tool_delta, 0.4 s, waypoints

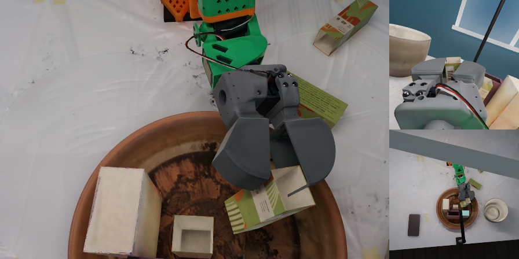R 60 247 68, 25 1 -97, -92 -31 -24, 25. Camera 359, -2 91 42, 100 3 0

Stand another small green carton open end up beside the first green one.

R488501504500500500489
